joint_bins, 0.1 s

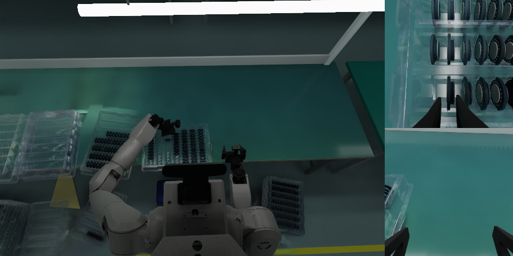R joints 30 -4 -3 125 -3 -27 1, 455 -247 129, 93 1 -37, 2 -100 3, 89. L joints 32 34 -46 -82 -6 24 67, 595 103 49, 2 -53 -85, -100 -4 0, 16. Camera -17 19 1361, 44 -2 -90, -2 -100 2

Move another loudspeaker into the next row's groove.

128 128 128 128 128 128 128 253 128 128 128 128 128 128 128 50
